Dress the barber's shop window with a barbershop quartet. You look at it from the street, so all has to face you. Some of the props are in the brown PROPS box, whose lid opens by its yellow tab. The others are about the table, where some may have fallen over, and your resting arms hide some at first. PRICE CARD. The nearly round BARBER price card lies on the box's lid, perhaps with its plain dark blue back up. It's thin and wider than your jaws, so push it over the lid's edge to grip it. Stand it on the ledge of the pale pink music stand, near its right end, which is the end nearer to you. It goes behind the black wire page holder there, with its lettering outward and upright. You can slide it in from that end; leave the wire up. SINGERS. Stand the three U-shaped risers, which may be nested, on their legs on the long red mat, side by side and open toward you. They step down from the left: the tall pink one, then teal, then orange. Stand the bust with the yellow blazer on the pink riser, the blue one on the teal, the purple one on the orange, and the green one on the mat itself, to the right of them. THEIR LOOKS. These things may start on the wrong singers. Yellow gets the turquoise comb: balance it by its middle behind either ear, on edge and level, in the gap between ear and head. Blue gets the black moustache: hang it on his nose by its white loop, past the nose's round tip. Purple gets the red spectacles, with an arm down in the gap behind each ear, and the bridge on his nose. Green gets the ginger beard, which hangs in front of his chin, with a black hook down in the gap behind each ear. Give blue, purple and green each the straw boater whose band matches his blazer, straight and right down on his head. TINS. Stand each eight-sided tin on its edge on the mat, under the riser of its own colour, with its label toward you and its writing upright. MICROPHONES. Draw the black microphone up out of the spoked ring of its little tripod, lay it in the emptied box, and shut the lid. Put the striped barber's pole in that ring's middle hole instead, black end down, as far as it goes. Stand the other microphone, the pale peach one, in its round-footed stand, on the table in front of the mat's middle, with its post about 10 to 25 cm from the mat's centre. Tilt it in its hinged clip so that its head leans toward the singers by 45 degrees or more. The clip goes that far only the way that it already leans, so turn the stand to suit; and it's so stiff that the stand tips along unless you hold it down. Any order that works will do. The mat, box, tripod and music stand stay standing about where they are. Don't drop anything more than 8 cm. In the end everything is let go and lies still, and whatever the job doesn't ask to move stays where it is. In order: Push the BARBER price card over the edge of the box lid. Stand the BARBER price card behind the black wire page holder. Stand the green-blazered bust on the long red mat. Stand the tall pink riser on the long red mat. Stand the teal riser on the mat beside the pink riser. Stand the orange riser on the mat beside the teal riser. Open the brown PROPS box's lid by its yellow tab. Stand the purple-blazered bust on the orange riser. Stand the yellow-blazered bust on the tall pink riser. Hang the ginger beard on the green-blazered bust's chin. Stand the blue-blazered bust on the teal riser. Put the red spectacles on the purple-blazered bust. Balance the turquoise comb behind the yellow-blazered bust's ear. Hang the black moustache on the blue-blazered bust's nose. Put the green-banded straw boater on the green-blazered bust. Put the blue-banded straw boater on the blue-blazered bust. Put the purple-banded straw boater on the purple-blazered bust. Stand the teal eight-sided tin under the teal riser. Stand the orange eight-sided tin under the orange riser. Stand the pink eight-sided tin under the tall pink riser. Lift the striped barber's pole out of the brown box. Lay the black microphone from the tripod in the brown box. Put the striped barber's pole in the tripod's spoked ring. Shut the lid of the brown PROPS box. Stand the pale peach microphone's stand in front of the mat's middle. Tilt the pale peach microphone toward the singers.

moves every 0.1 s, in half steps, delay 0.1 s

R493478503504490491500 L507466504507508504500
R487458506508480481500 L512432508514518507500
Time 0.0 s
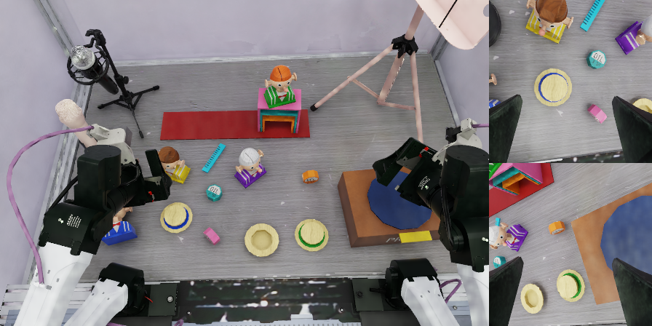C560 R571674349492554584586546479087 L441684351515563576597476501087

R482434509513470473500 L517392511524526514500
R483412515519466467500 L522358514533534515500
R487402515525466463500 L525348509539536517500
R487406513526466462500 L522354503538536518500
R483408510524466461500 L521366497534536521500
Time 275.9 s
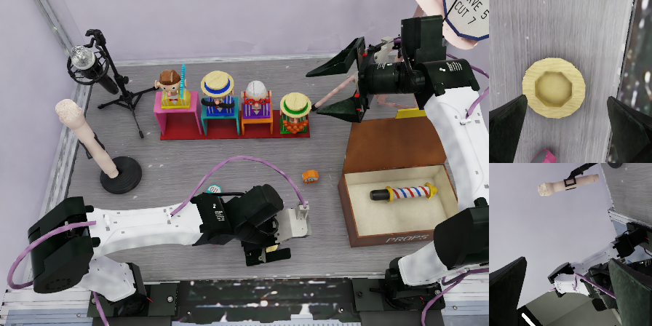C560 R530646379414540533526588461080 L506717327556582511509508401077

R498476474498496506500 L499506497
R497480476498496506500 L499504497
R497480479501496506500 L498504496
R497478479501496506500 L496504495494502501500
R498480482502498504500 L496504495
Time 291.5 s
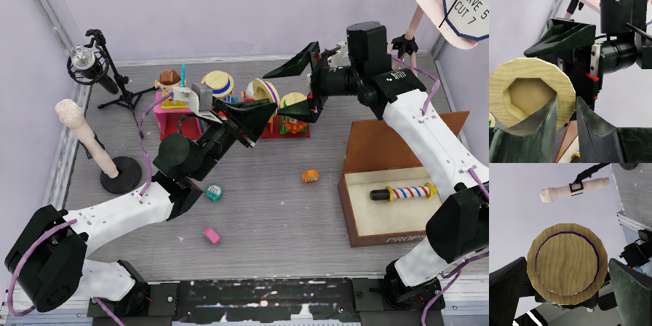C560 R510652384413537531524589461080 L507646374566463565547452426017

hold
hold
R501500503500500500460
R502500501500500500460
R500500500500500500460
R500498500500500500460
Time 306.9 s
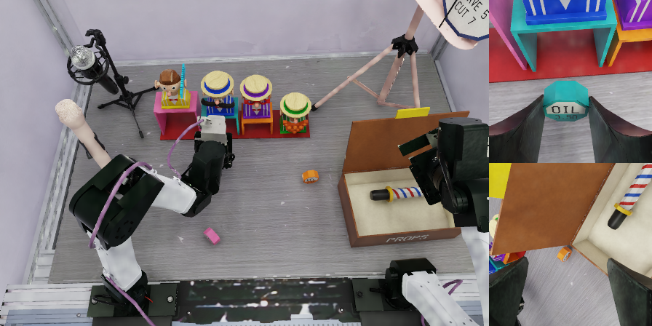C560 R581672352522568569548554431077 L474718399507527596600502493040

R546558521498516506500 L508458546535490487490
R535544519499512504500 L506460538529492488490
R532538524501512506500 L508458542532492488490
R534538532503514507500 L509452547535492487490
R546552536499520509500 L512458551535490487490
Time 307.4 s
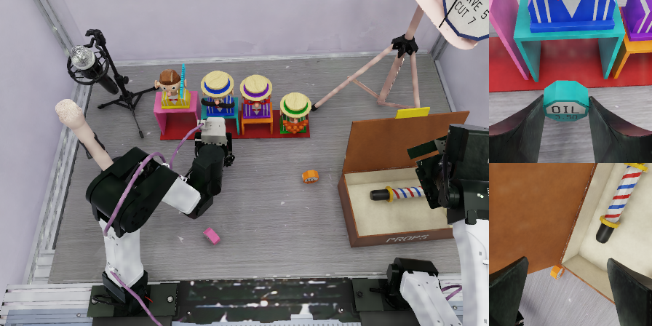C560 R590683354528571565536554424077 L473720402504518598600502496040

R552566537497526512500 L512468547529492488490
R550566541498526513500 L513466542525494488490
R547562541500526514500 L512468537521496490490
R536556536504522512500 L511472534517496492490
R525550531506516509500 L513474531516496491490
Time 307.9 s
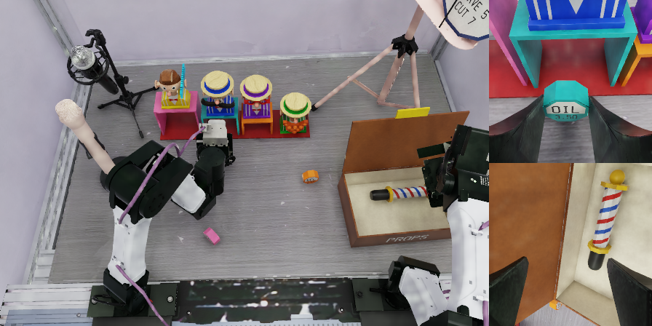C560 R600698359534577553519550416077 L472724406501515599600503498040

R513546523506512506500 L514472529514498493490
R511534519507510504500 L514470526516498491490
R511524519507508504500 L514468526516498491490
R510524514505506503500 L514466526516498491490
R506520509503504502500 L517462526516498491490
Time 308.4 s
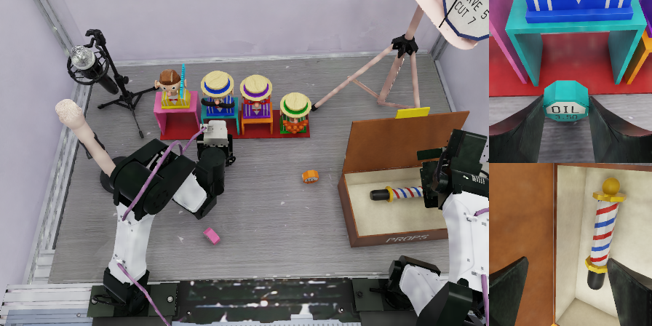C560 R602706361535578552513551415077 L472727406501516599600504499040

R502520508 L517458526517498490490
R500520507 L515460524517498490490
R500520507 L515460524516498491490
R499520504 L513464521516498491490
R499514504 L508476513511500495490
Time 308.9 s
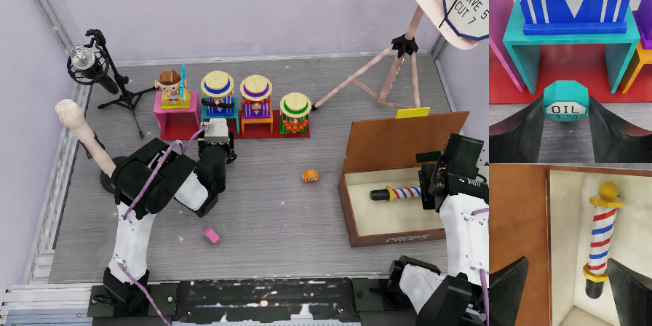C560 R602710362535578552513552415077 L474723409501511599600501499040

R499510504 L502488504
R499506504
R499504504
R499504502
R497506501 L501504498
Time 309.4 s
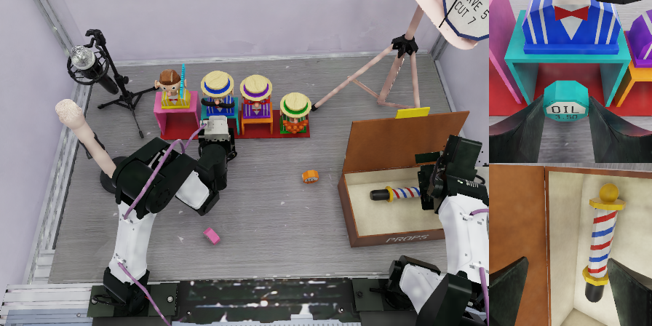C560 R602711362535577553513552416077 L474721410501508600600500499040

R498504499 L501504498
L501504498
L501504498
L501504498
L501504498
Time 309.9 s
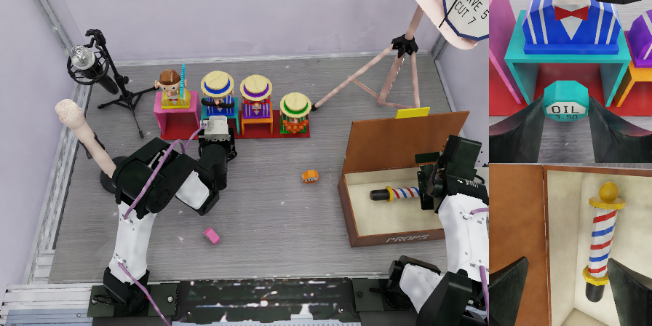C560 R602711362535577553512552416077 L474721410501508600600500499040

L501504498
L501504498
L501504498
L501504498
L501504498
L501504498
L499504497
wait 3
L500502522501496498490
L502500544505494496490
L504502555506494494490
L503502557506494494490
L500502546505494496490
L502504544505494496490
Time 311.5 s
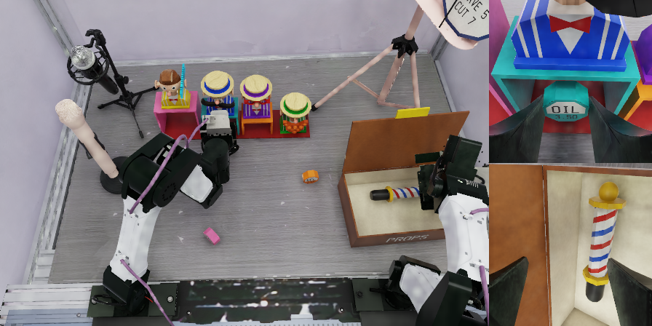C560 R602711362535578553512552416077 L474723416498507600600499502040

L502500533505496496490
L499502526504496498490
L498502518
L501502513
L503504507501500498490
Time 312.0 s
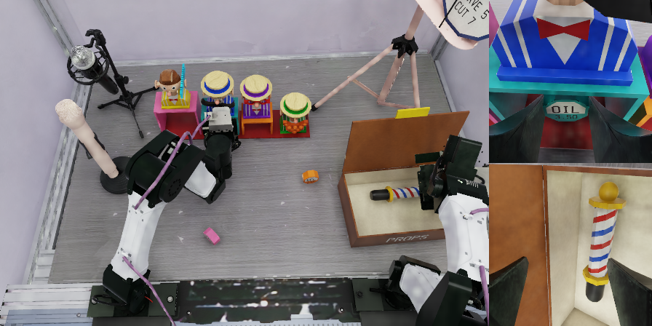C560 R602711362535578553512552416077 L475726420497506600600499503040

L503504499
L504502498501502498490
L506504494500502500490
L504508493
L503510495
L498510496
L499506497
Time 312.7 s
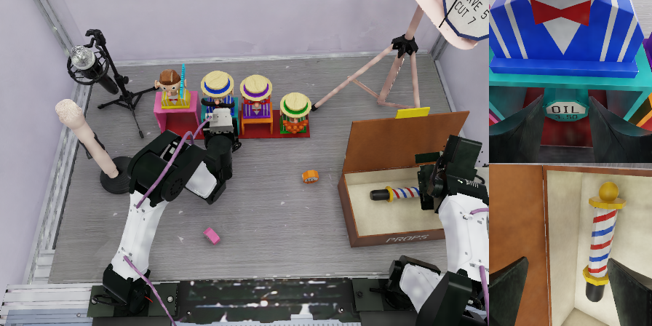C560 R602711362535578553512552416077 L475728420497508600600500503040

hold
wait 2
L499498497501500498519
L499498497501500498519
L499498497500500500518
hold
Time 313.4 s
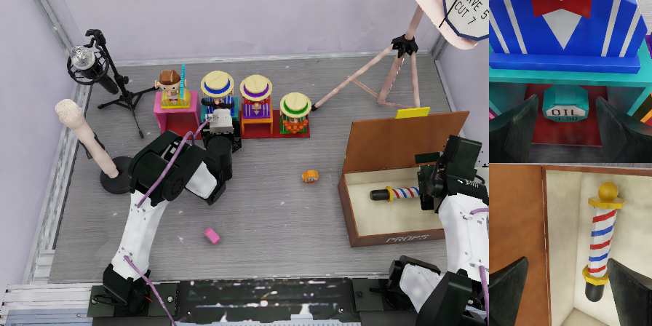C560 R602711362535578553512552415077 L475728420497507600600500503057

hold
hold
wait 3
L502490472494498498500
L502484443488496497500
L502478432486494496500
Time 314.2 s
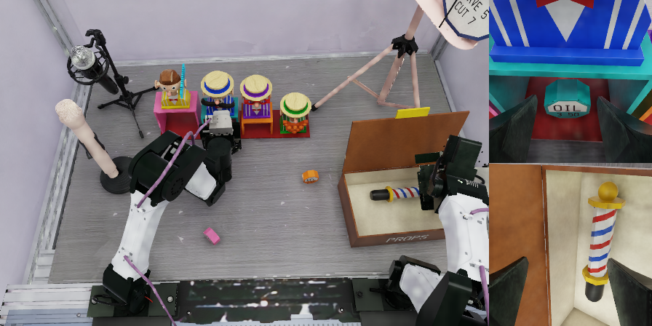C560 R602711362535578553512552415077 L474731416497511599600502503057

L512458428490492493500
L515456428492490494500
L510470425488488499500
L524470432491488499500
L537464445494486498500
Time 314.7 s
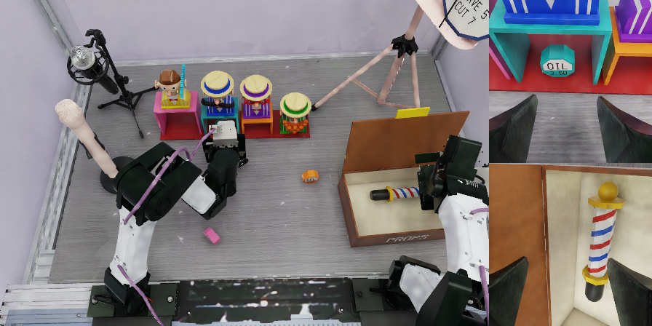C560 R602711362535578553512552415077 L480723402497516599600501503057

L547460452498486496500
L533468469498486496500
L542470477502486497500
L551474481504484498500
L567476475506486499500
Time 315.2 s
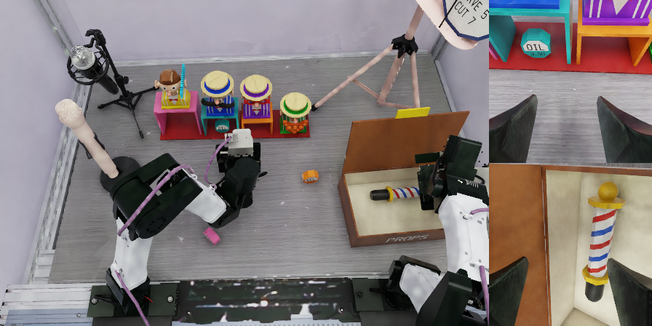C560 R602711362535578553512552415077 L488720394495517598600501505057

L584480472506488499500
L580492474504488501500
L572496479505488503500
L571494477506488506500
L574492475504490508500
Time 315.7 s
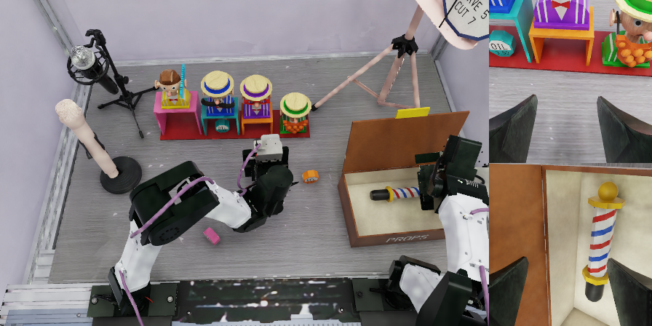C560 R602711362535578553512552415077 L507715388494512599600498506057

L569492476503492509500
L568496474503492509500
L568504471503492507500
L566508470501492506500
L558516467500494507500
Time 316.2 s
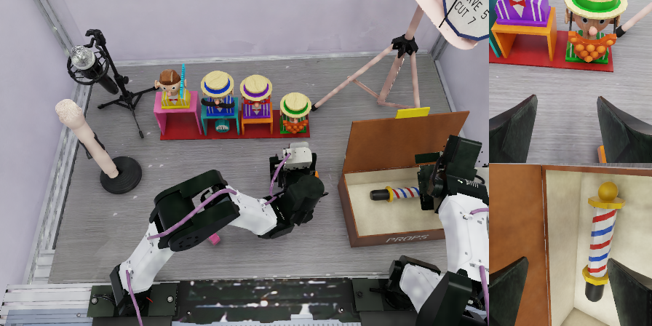C560 R602711362535578553512552415077 L521714383494508599600497506057

L546516471498494506500
L533518476499492504500
L527518482498492503500
L520516485499494504500
L518514488498494503500
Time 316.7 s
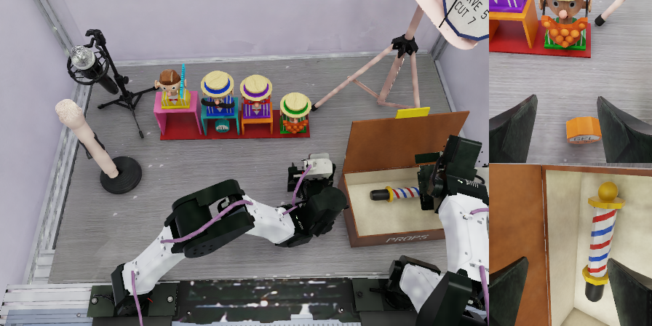C560 R602711362535578553512552415077 L530716378494508600600499506057

L517512490499494504500
L517512490498494503500
L517512490
L515512488
L514510490
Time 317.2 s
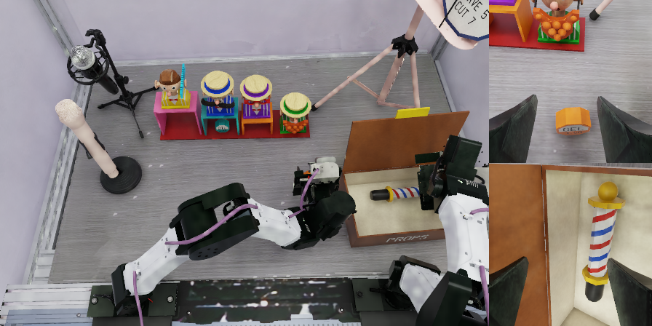C560 R602711362535578553512552415077 L534717376494508599600499507057

L509510494
L503508495
L501506498
L501504498
L501504498
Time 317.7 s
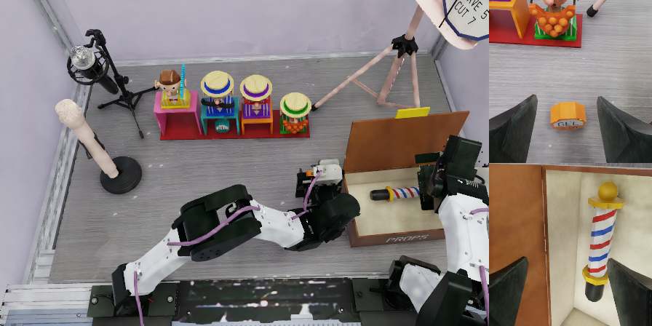C560 R602711362535578553512552415077 L535718375493509599600499507057

L501504498
L501504498
L498504499
hold
hold
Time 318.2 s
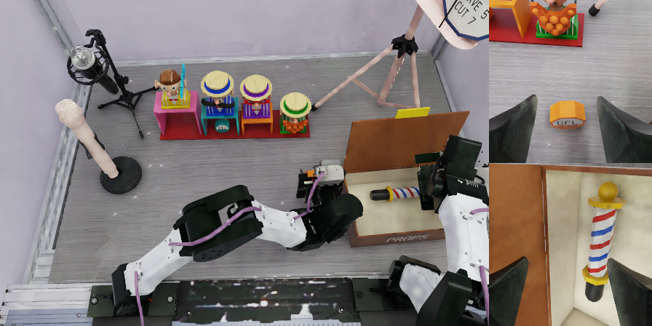C560 R602711362535578553512552415077 L535718375491509599600500509057

hold
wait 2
L500518507
L498532511
L498540513
L498538513
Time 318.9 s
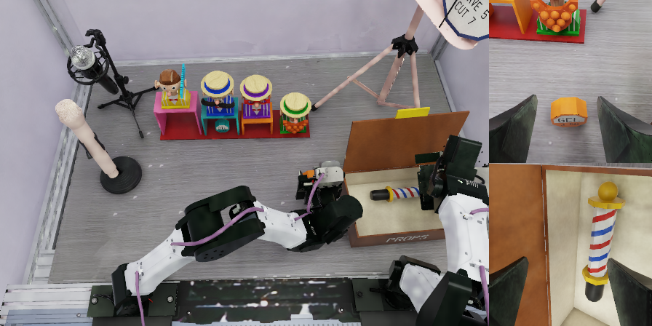C560 R602711362535578553512552415077 L535721375491509599600502509057

L501528513
L502518511
L502512511
L502510511
L501510513
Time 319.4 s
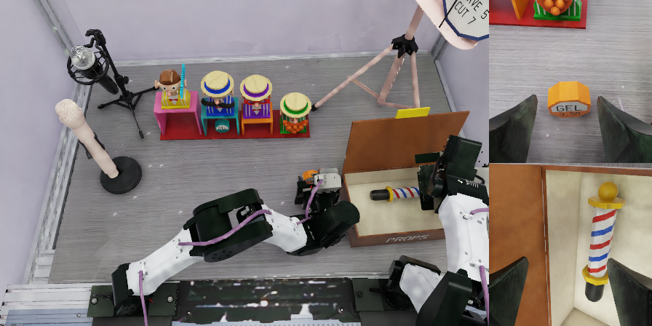C560 R602711362535578553512552415077 L535728375491509599600501509057

L501512513
L501512513
L501508513
L501500513
L503496514
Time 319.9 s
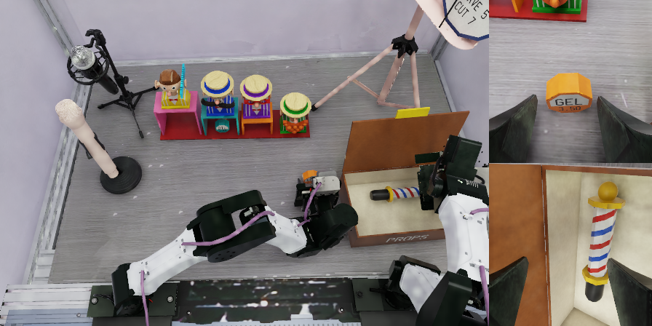C560 R602711362535578553512552415077 L535731375491509599600501509057

L503494514
L503494514
L500496514
L499496512
L502498508
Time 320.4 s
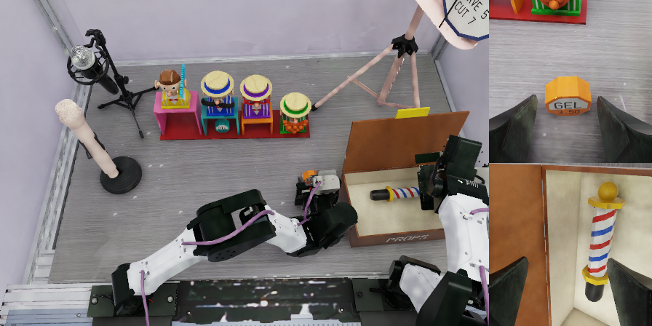C560 R602711362535578553512552415077 L535730376491508599600500509057

hold
hold
hold
hold
hold
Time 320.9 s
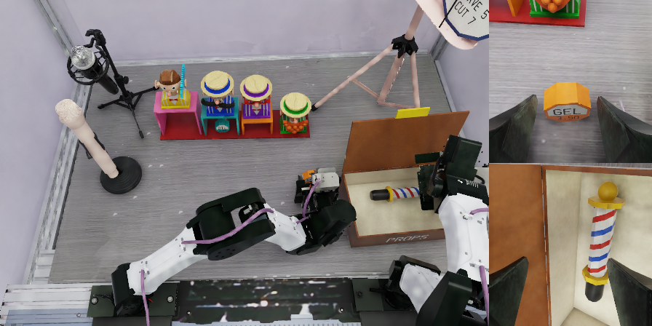C560 R602711362535578553512552415077 L535730377492509599600500508057

L499500497503500499460
L499500497503500499460
L498502499500500500460
L496502499500500500460
L496502499499500502460
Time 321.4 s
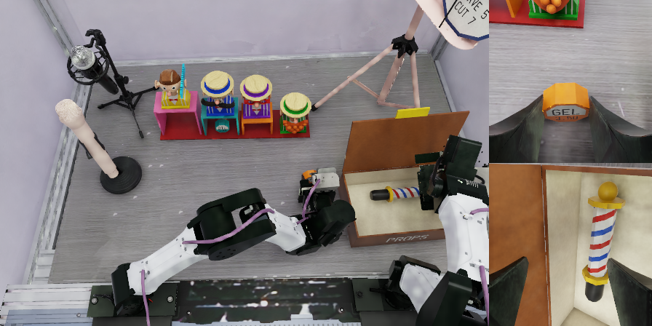C560 R602711362535578553512552415077 L535730377492508599600499508040

L497502498499500502460
L497502498
L496502499
L492484502
L489464502
L465442520
L441418538499502502490
L428412558501504496490
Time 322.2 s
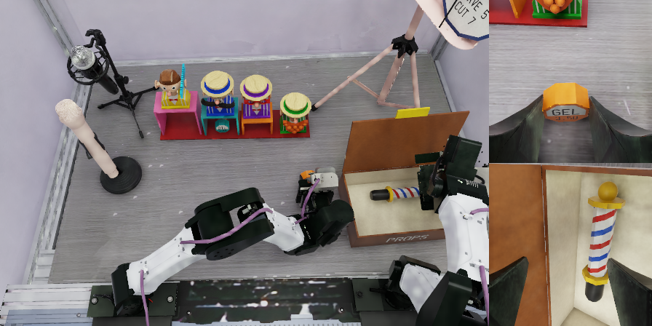C560 R602711362535578553512552415077 L531728377492509599600503507040

L427416569503504492490
L438430564504506491490
L445450560504510493490
L449458558504512493490
L452456561507512490490
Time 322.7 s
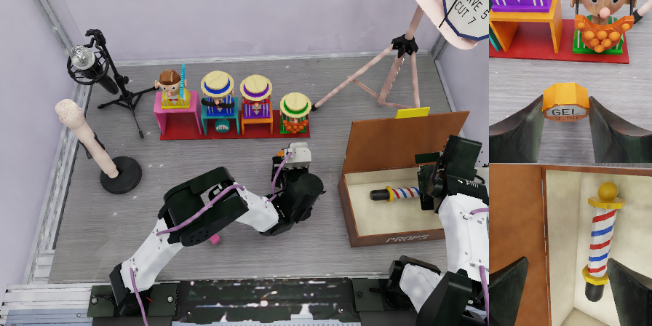C560 R602711362535578553512552415077 L517722388492511599600504508040

L452456569511512488490
L457456572513512485490
L462462571514512486490
L481460550513510487490
L487468542512510489490
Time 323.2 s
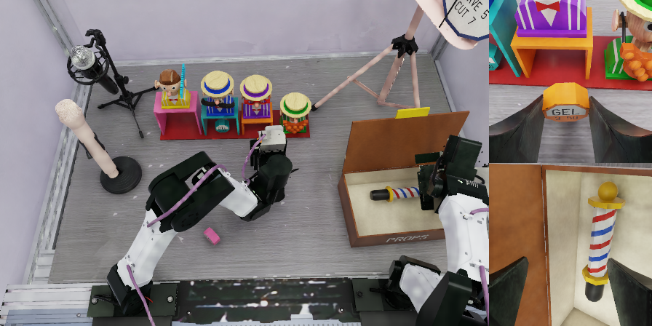C560 R602711362535578553512552415077 L503721403494510599600502506040

L491478535511510491490
L488488533510510492490
L485494533509508494490
L484500528507506497490
L493510514503506499490
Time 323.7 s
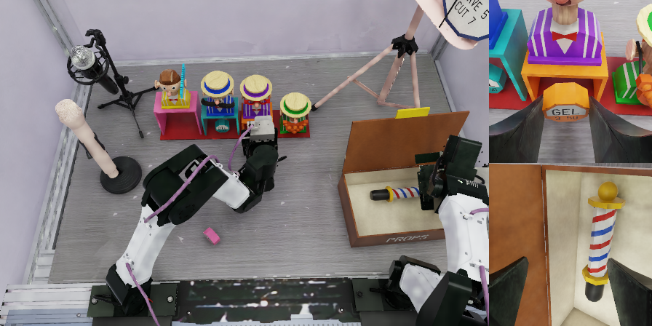C560 R602711362535578553512552415077 L501720408497508600600498504040

L502512504502506501490
L506514499502506501490
L503516499
L501518498502504501490
L501516498
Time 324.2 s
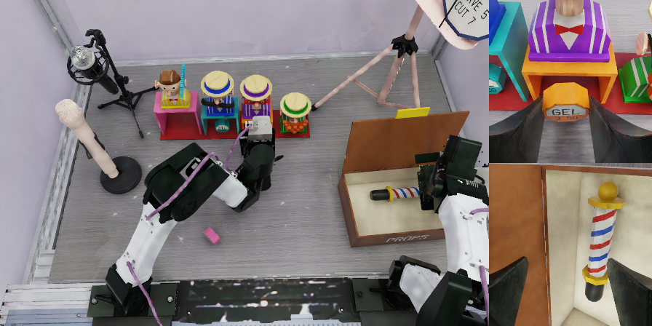C560 R602711362535578553512552415077 L500723409498509600600500502040

L500508500
hold
L502496501
L502494501
L501494503
